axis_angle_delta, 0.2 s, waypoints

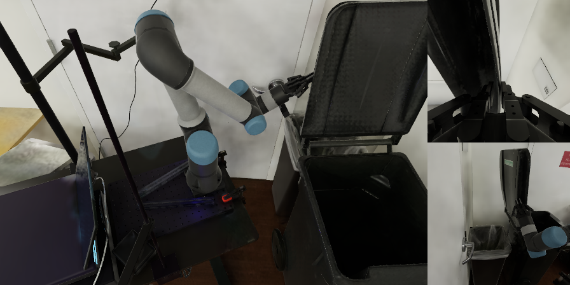R 458 46 390, 82 -19 54, 33 93 -18, 12. Camera -208 -623 1014, 25 61 -75, 93 -38 0

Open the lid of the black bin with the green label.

position: 0.5 1.1 -0.7; rotation: -0.90 0.44 -0.01 2.5; gripper: 1.2
